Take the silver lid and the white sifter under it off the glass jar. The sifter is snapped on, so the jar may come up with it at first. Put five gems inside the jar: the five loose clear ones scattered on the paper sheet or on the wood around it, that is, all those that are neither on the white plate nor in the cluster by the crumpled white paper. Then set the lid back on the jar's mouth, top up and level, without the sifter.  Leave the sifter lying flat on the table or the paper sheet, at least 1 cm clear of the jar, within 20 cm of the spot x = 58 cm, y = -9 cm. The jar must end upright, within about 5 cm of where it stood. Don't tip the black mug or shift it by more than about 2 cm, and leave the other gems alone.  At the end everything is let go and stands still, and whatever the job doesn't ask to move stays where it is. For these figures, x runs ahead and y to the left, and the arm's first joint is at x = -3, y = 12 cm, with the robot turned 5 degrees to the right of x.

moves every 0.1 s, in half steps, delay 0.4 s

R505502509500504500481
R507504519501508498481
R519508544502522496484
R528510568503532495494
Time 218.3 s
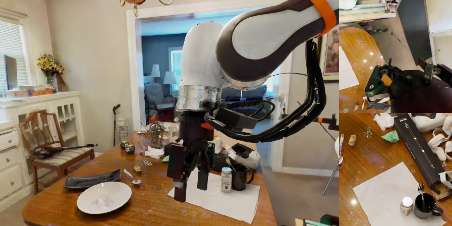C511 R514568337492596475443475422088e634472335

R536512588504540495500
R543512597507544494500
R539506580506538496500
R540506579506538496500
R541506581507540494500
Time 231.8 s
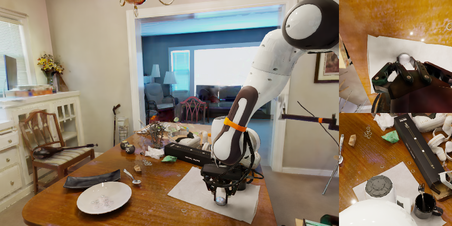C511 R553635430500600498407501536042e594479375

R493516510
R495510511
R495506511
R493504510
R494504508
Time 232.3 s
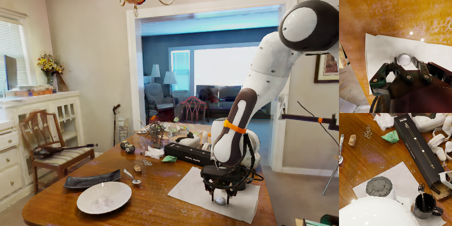C511 R553637431500600499406500535057e593480376

R496502505
R496502503
hold
hold
R501506498
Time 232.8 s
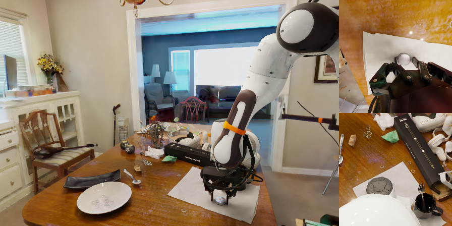C511 R553638432499600500406500534057e593480377

R501510498
R501508498
R501508498
R501508498
R501508498
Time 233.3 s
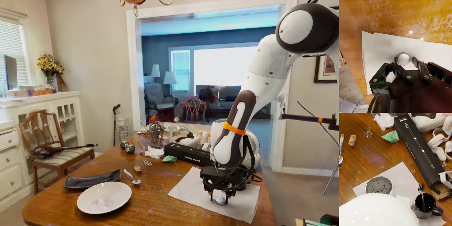C511 R552638433499600500406499534057e593481377

R501508498
R501508498
R501508498
R501508498
R501496498
R501484498
R501464498498496499500
R501442498498492499500
R503408495498478499500
R504380491498464499500
R509362491498454499500
R514356493497450501500
R525372503496450500500
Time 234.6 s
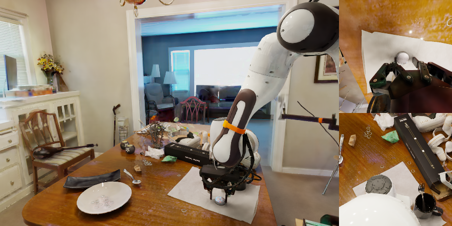C511 R552636434500600501406499533057e594479376

R532392511495452502500
R544418529495454502500
R549436545495454502500
R546454544495460502500
R543466545493462501500
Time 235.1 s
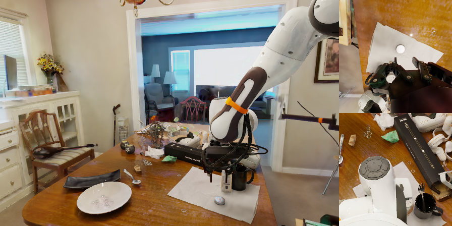C511 R552615437501600502400501507057e602473363

R537474539493464501500
R525482527492472503500
R517492519492476503500
R511500514492476503500
R508512511492476503500
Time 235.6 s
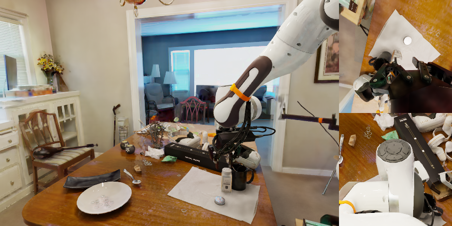C511 R560605446501600503401502483057e606472360

R507520508492478503500
R506522507494480504500
R504522506496484505500
R501516507496486505500
R500514504497488505500
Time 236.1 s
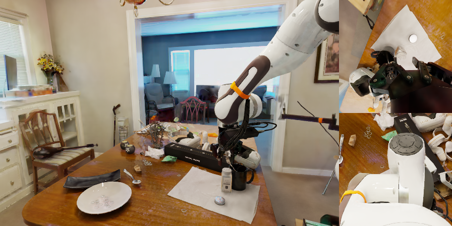C511 R564605451502600502405502470057e606472362

R498512504497488505500
R499514502497488505500
R498512499497490505500
R498508499497492505500
R498504499497494505500
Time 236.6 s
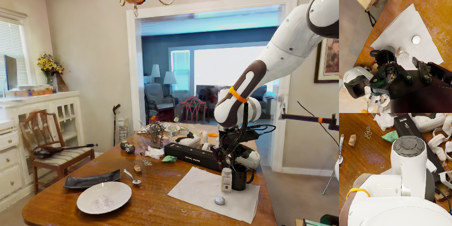C511 R565609452503600501407503463057e604473365

R498498499497494505500
R498496499497494505500
R498496499497496505500
R498496499497496505500
R500496500497496505500
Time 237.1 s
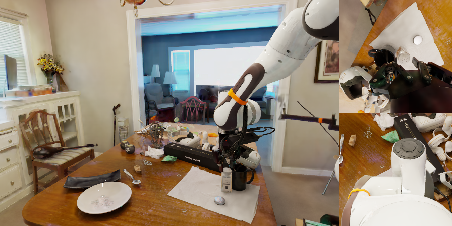C511 R565612452503600501408503460057e603474367

R500496500
R498496499
R497498496
R495498496
R498498495
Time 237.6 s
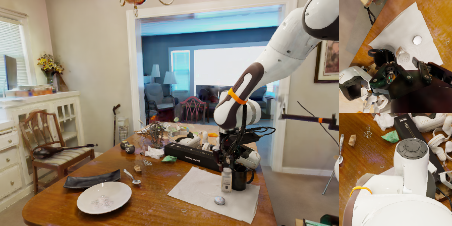C511 R565612453501600500409501459057e603474367

hold
R504498497
R504498497
hold
hold
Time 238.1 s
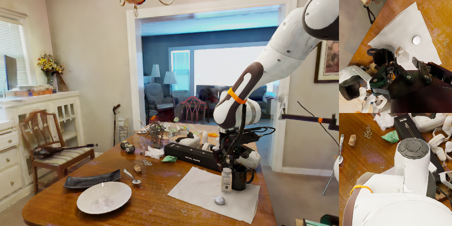C511 R564612453500600500409500458057e603474367

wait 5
R501498498500500500475
R501498498500500500475
R501500498500500500479
R501500498500500500489
hold
hold
hold
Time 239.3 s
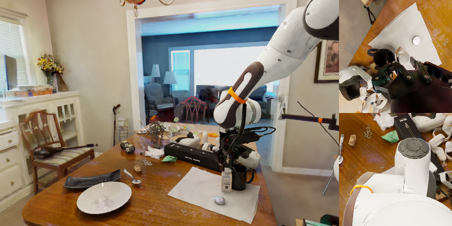C511 R565611452500600500409500458038e604474367

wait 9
R499500502500500500521
R499500502500500500521
R499500502500500500517
R499500502500500500508
hold
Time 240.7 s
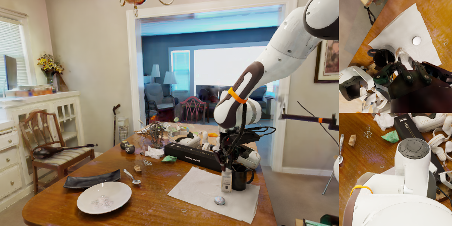C511 R565611452500600499409500458034e604474367

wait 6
R501502503
R503502504
R503504504
R501504503
R501504503
R501504503
R501504503
R501504503
R501504503
R501504503
R499504502
R499504502
R499504502
R499504502
hold
hold
R498500504
R498500504
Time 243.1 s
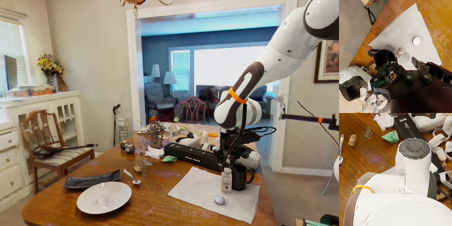C511 R565612452500600499409500458053e604474367

hold
R499500502502500501479
R499500502500500500479
R500500500500500500483
R500500500500500500493
hold
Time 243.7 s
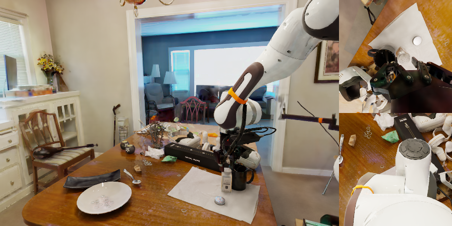C511 R565612452500600499409500458051e603474367

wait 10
R500512500
R500526500
R500526500
R501524498
R502524496502500492500
R502522496504500486500
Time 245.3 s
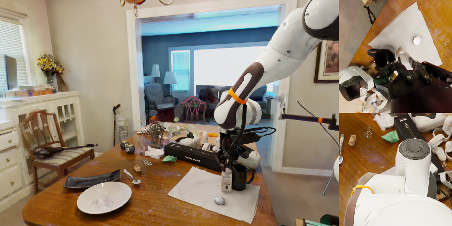C511 R565612453500600500409500458033e603474367

R504520495507500481500
R504520495508502477500
R506520496508504477500
R508518497509504476500
R511518496509504476500
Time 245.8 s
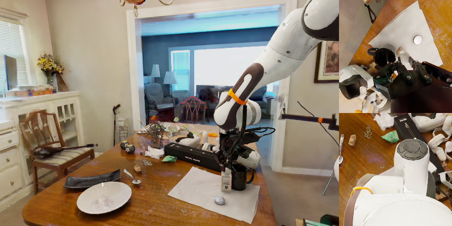C511 R565612453502600501410502457033e603474368

R511518496507506475500
R515512492505506480500
R516506490501506485500
R516496490499506488500
R513488491501506489500
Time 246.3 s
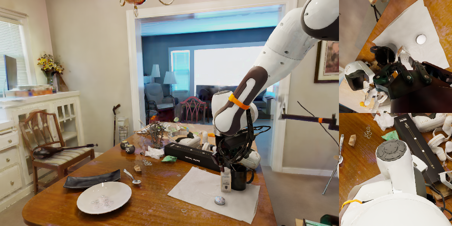C511 R564612453512599508411515456033e602474367

R512478493500504491500
R511468492502504492500
R512468493502504492500
R511472492503504495500
R510476494503504495500
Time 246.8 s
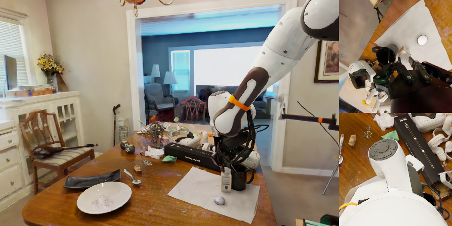C511 R564612453517598509412519457033e602474367

R511480492503504495500
R511484492503504495500
R511484492503504495500
R510484494503504495500
R507488494
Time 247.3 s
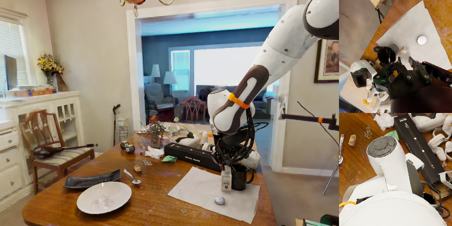C511 R565610453518598509412520457033e602474366

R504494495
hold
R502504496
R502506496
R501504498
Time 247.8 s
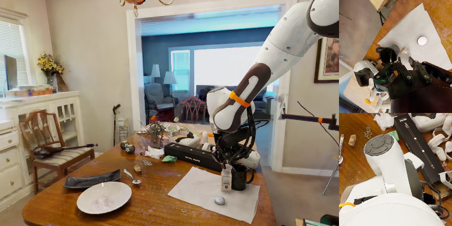C511 R566607452520598509412522459033e603473365

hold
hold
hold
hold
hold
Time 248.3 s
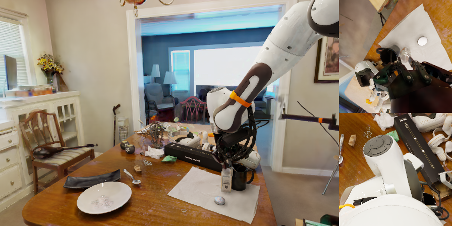C511 R566607452521597509412523459032e603473364

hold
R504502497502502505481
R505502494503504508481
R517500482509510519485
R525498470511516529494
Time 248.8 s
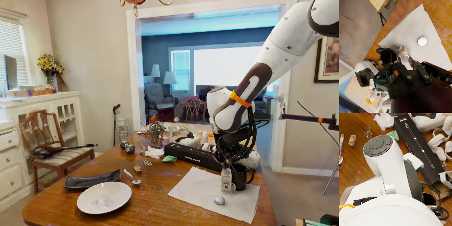C511 R566607452521597509412523459032e603473364

R537496455515522538500
R545492446517524543500
R546492444518524546500
R545492446518524546500
R538496456516520541500
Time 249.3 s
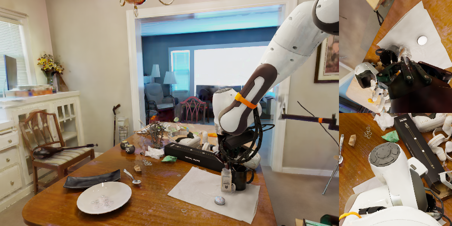C511 R568609451513598512408517464013e606472361

R529500467515516534500
R520516476515514534500
R516534485517514534500
R513548495517516534500e580526606
R513558501516518536500e595542642
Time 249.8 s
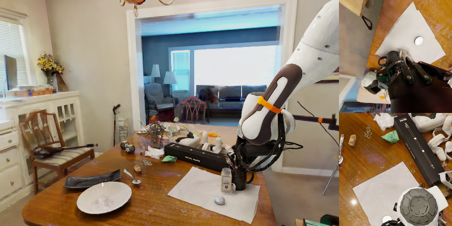C511 R575609443490597523402494481013e615470352

R512562508514516531500e588550652
R511570510511516527500e582560658
R510578511508512521500e568564660
R508582511506510516500e555566656
R510582511502508510500e539564647
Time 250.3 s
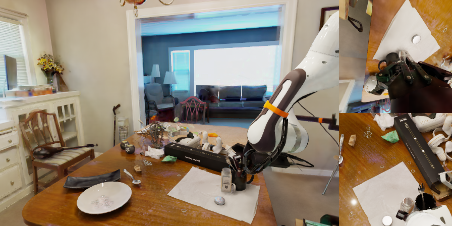C511 R575612441475592531403479487013e623471358

R510578511503504504500e525560629
R511562514e517550601
R509544524
R506522538
R506510549507502499500
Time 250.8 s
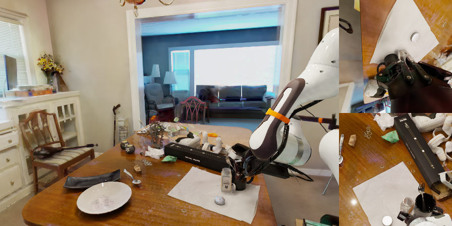C511 R574618442467588536406468491013e631476372

R506506554509502500500
R507502552510500498500
R508498548510500498500
R510494544510500498500
R513490544510502498500
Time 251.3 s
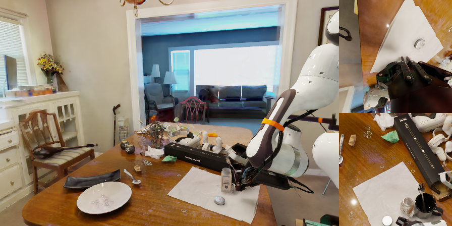C511 R574627439467588533406468493013e632482384

R514490542511502496500
R514488542511502496500
R510492536508500497500
R504494524
R503498512
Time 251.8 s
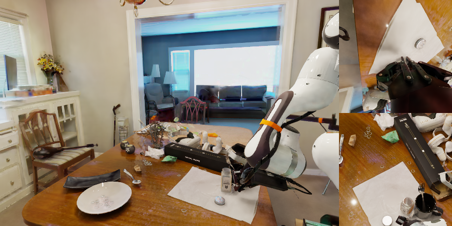C511 R573628441467588534406467493013e632484387

hold
hold
hold
hold
hold
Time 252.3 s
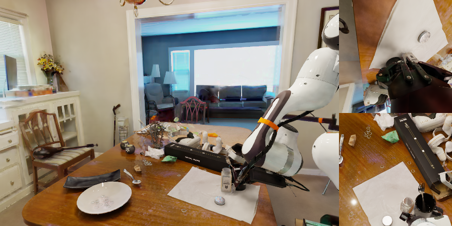C511 R575627446468587537405469492013e633485387

R500504500
R497508501
R496512505
R492516507
R494512508
R493512510
R493514510
R496510509
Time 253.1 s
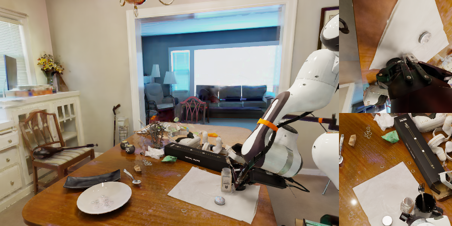C511 R575628446468587537405469492013e633485389

R493512510
R493512510
R495508511
R494504508
R496500509500500500488
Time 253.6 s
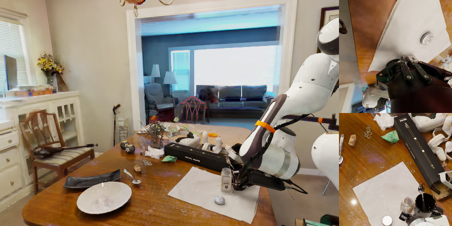C511 R574631446468587537405469492013e633488392

R497498507500500500488
R498498508500500500492
R499498506
R499500506
R500500504
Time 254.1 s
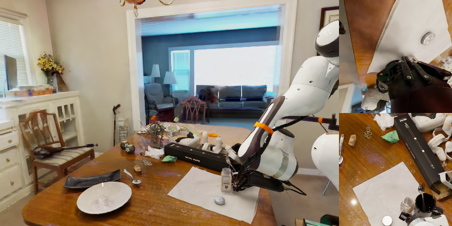C511 R573632447468587537405469492005e633490394

R500500504
hold
hold
hold
hold
hold
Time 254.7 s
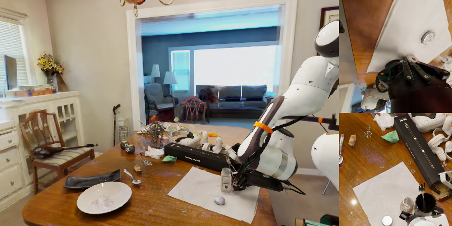C511 R573632447468587537405469492002e633490394

hold
R504494491
R506488483
R507480475
R509474467
R505464456493500492499
R503460446487500485499
R496448438481502475499
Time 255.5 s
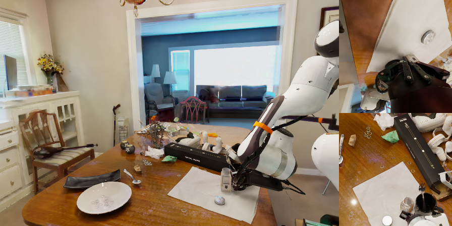C511 R573632448468587537405469492002e632489393

R495442431476504467499
R503454437478504463499
R517482441479504464499e353442347
R530504446479506464499e385464386
R504514449472506460499e411480421
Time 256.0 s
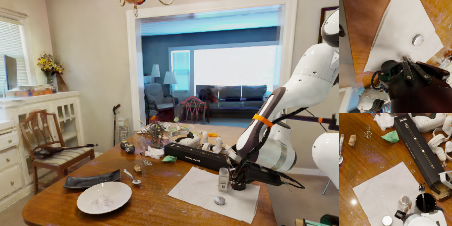C511 R568625443467590530406468491002e628482384

R477516456466508455499e423490448
R451516464459508450499e419500475
R438518473455510441499e403510499
R454524481462510445499e406514511
R463530494469510448499e400520528
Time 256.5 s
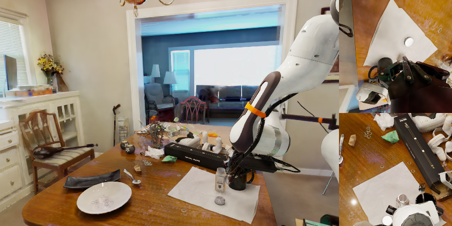C511 R564617439476594525403477491001e614472364

R473540501477510456499
R490546502485508457499
R499548502492506456499
R499546502498506448499
R495544502500504443499
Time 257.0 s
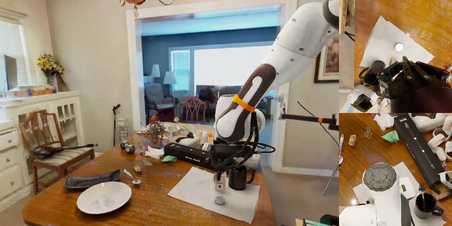C511 R550613436495600506400495493001e605472360

R488544503502504439499
R483546508504502435499e385560543
R482548514506502435499e377574546
R484552519506502435499
R487552523508502435499
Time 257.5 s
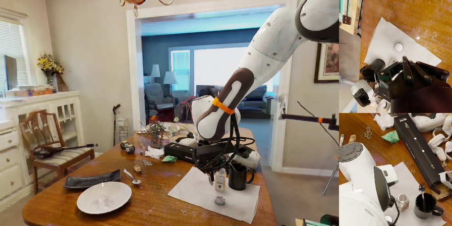C511 R545615438518598502402518493001e592476365

R486552524509502434499
R486550524509502434499
R484548524511500434499
R492546523511500439499
R499544522512500446499
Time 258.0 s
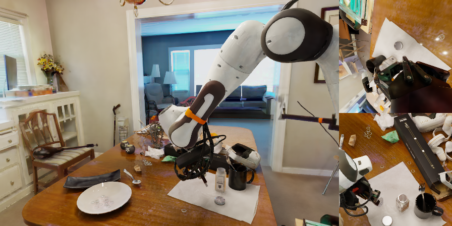C511 R538618439549587504413549491001e574486369

R504546520511502459500
R507546519510502469499
R509544518510504478499
R513536515509504482499
R517536510508504484499
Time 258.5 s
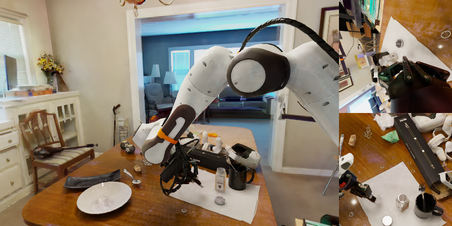C511 R533621441573568507433573490001e557502372

R523536507509504486499
R524540505508504488500
R527542504508504488499
R527538504507504490499
R528534502507504490499
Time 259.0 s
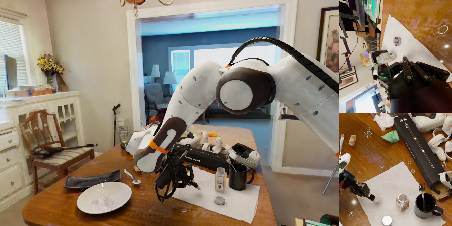C511 R530625443577563508438578491001e551511374

R528530502507504490499
R526528501507504490500
R526528501507504490500
R526528501507504490499
R525526503504502491499
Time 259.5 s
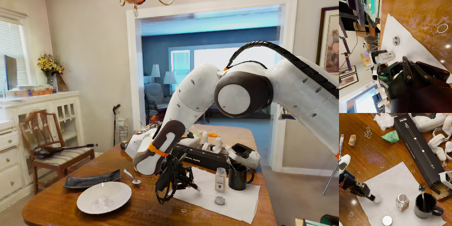C511 R530627443578562508438578491001e550513374

R517518501503502493499
R509508500
hold
R496492498
R496492498
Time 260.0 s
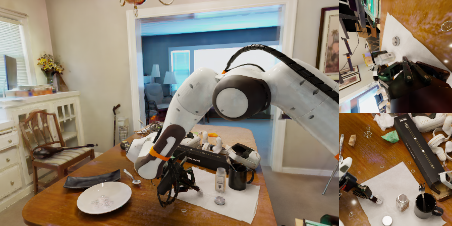C511 R533630443580559508441580493001e549515375

R498494499
R501496498
R504498497
R504498497
R504498497
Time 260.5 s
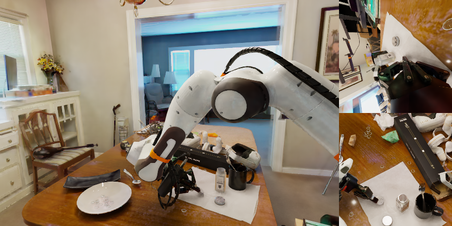C511 R533631443581558509442581495001e549516375

R504498497
R504498497
R502498496
R502498496
R502498496
R504498497
R504498497
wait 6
R499506502
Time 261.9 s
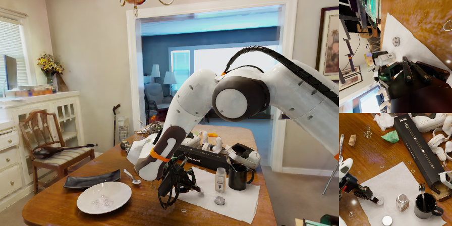C511 R534630443581558508442581495001e549515375

R499512502
R499516502
R496520503
R496520505
R495518506
R497518507501500503515
R497518507501500503514
R497516505499500502514
R498512504500500500508
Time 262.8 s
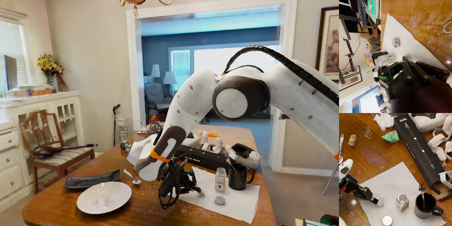C511 R534630442581558508442581494001e549515375

R496508503
R495502502
R495500502
R493498501
R495498502
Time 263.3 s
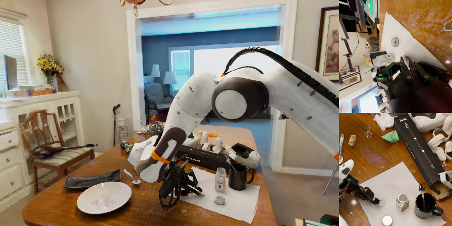C511 R534633443581559508442581494016e549516376

R496498500
hold
hold
hold
R502498496
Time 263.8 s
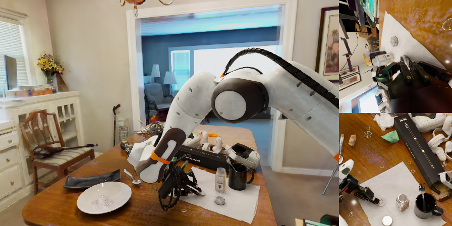C511 R533633443580559509441581494016e549517376

R502498496
R502498496
R502498496
hold
R495498497
R486498498
R479496497
R473496496
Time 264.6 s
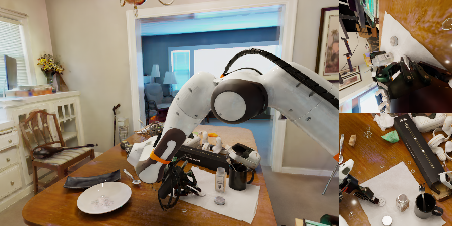C511 R533633443580559508442581494016e549517376

R475494497498498504500
R478492496498498508500
R477482492495496520500
R475472488494494531500
R474466479493494539500
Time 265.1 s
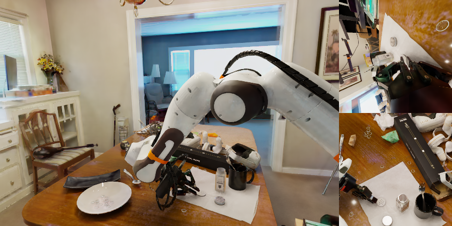C511 R531632443580559508441581494016e548517376

R484460468492494540500
R495468464491494538523
R503478461489494537523
R504490453489492541520
R501496445489492548510
